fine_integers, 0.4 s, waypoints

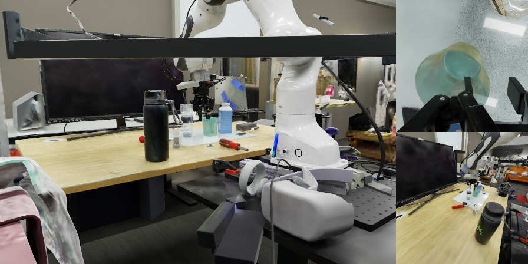R 603 -123 83, -12 -3 -99, 98 17 -13, 42. Camera -585 776 286, 80 -58 -18, -59 -81 0
60274,-12279,8250,-19707,-23443,1558,4171

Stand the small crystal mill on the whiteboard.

59940,-12175,10000,-19696,-23448,1601,4352
